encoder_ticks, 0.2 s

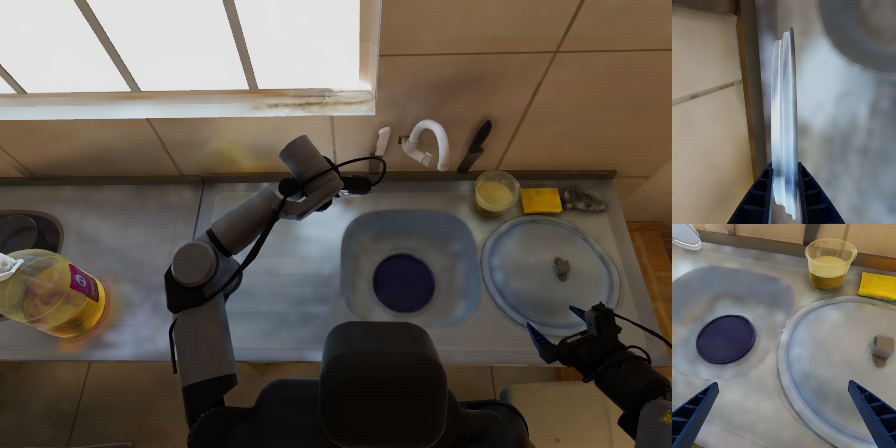R joints 51 -44 -70 -130 64 -65 52, 241 -413 305, 75 32 -58, 36 -93 -3, 101. L joints -100 40 -61 -69 -108 -87 -52, 563 88 311, 44 0 -90, -90 0 -44, 17. Camera -1 0 1213, 46 5 -89, 2 -100 -4
2623,1546,1253,571,2772,1313,2638,101,915,2507,1358,1261,822,1062,1461,17

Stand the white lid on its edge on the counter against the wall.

2623,1546,1253,571,2772,1313,2638,101,904,2489,1354,1280,823,1055,1458,0
